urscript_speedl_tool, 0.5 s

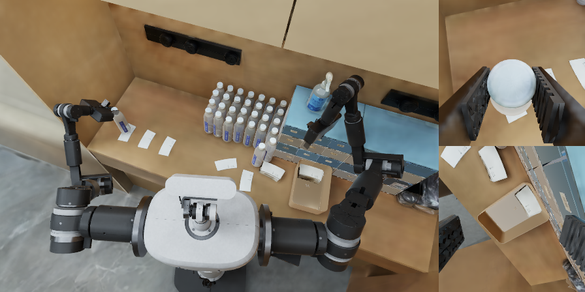R 407 987 553, -1 100 -4, 78 3 62, 80. L -519 1124 797, 42 74 53, 78 -1 -62, 31. Camera 1346, 1 88 47, 100 -1 0

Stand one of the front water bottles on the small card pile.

speedl(in_tool([0.000, 0.000, 0.000, 0.00, 0.00, 0.00]), a=5) # right
rq_move(0) # right
speedl(in_tool([-0.022, -0.001, 0.025, 0.00, 0.00, 0.00]), a=5) # left
rq_move(190) # left
